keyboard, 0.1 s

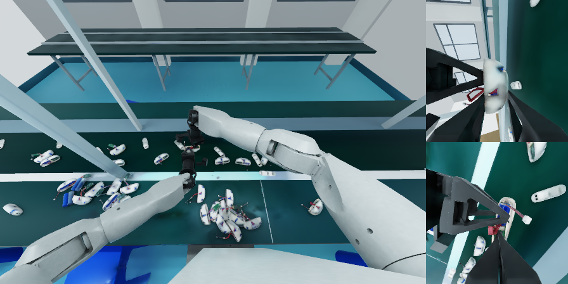R -105 653 435, -14 97 -19, -40 12 91, 0. L -140 676 419, -9 22 97, -6 97 -23, 37. Base. Head 0 54. Camera 791, 0 81 58, 100 0 0

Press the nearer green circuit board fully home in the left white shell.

R> e2 L> s1 x37
